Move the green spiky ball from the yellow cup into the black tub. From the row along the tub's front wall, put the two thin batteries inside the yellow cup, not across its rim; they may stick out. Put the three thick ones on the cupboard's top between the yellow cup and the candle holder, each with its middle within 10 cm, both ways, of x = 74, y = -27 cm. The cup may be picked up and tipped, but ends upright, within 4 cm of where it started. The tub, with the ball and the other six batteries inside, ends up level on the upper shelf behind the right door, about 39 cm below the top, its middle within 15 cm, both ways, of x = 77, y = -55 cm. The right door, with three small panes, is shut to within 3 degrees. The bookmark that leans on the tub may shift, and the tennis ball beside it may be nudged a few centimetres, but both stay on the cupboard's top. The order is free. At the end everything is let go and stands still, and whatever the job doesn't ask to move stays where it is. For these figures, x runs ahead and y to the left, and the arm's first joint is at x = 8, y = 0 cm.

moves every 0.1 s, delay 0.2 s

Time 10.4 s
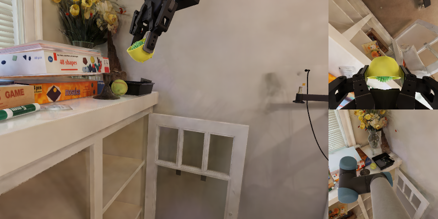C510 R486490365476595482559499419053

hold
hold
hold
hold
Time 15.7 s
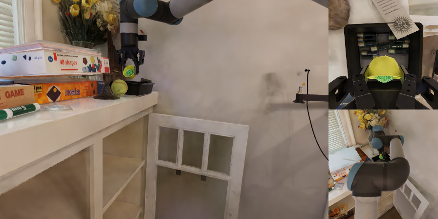C510 R461506483506599513594499466053

R492510502520500494490
R492511502521500493490
R492512502522499493490
R493512501519499493490
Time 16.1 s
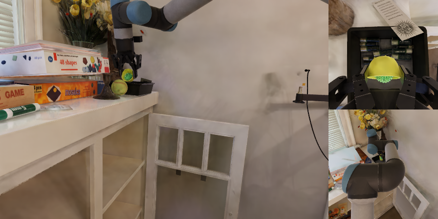C510 R460509484511595530594500466053

R493514501521499492490
R494515501523499492490
R495514501526500491490
R496512500528500490490
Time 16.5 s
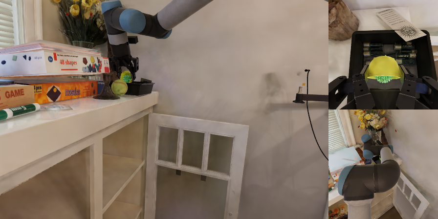C510 R458512485516587546594500467053

R498510499529500489490
R499508499530500489490
R500506498523500492490
R500504497516500494490
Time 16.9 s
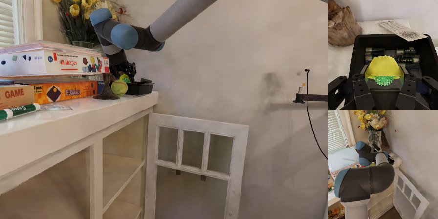C510 R457514486524570567594500467053

R500503497509500497490
R500503497504500498490
R500503497
R500504497
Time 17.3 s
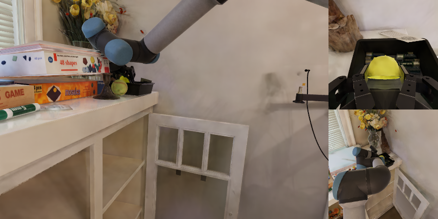C510 R457514487526562574594501467053

R500497497492499502490
R501489497485499505490
R501481497478499507490
R502471498474500510490
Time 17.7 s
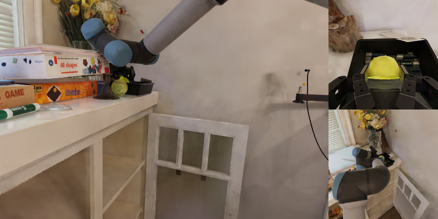C510 R457515486525566571595499467053

R504464498472501511490
R505460498471501512490
R511456491471503513490
R517453484472506515490
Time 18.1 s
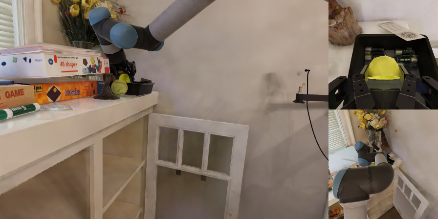C510 R458511485521580557595498468053

R523451477473508516490
R528450471474510516490
R531449467474512516490
R534450464474512516490
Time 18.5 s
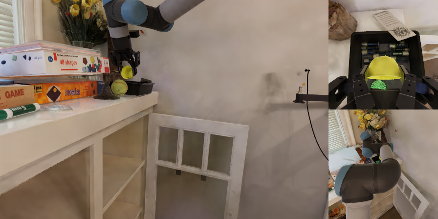C510 R462503480513593535593500464053

R535450462474513516490
R535450461474513516490
R535450461474513516490
R535450461474512516490
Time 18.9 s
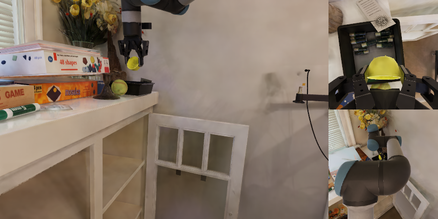C510 R469493472504599513589503455053

R535450461474512516490
R535450461474512516490
R535450461474512516490
R535450461474513516490
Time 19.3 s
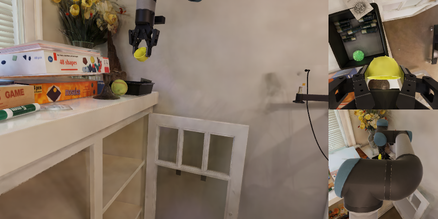C510 R478484462492599491584502446053

R527460471480510513490
R519469480486507509490
R511479489492504506490
R506485495497503503490
